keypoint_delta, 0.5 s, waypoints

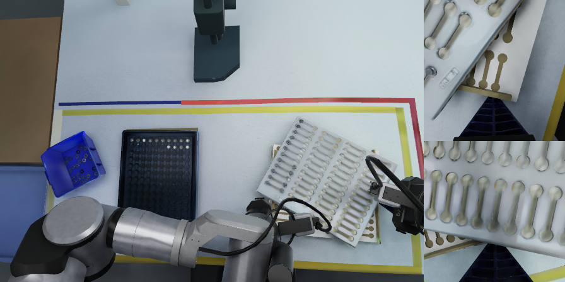R 351 702 -57, -31 95 2, 32 8 94, 0. L 74 701 -106, 26 96 7, 16 3 -99, 0. Camera 717, -10 99 14, 100 10 0

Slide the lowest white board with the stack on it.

R494499494494499499493499499 L514496470508498495509499495
